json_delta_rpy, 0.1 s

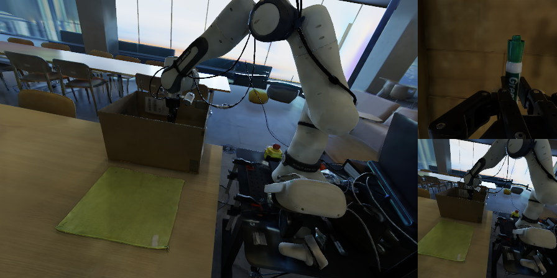R 587 -232 152, -2 0 -100, -7 100 1, 17. Camera 342 579 585, 4 -86 -50, -98 -13 14

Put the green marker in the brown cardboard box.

{"arm": {"position": {"x": 0.0, "y": -1.7, "z": -18.2}, "grip": 0.00}}
